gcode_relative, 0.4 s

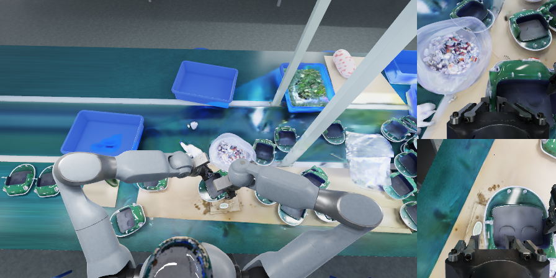R 337 -130 198, -1 14 -99, 92 38 5, 41. L 440 -77 178, 18 -45 -87, -93 -37 0, 14. Camera 77 -50 1233, 47 0 -88, 2 -100 1

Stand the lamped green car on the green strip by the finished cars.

T1 G91 G1 X0.2 Y1.8 Z-7.3 A0.0 B-0.1 C0.0 S42.2
T2 G91 G1 X0.0 Y-1.2 Z0.8 A0.0 B0.0 C0.0 S0.0
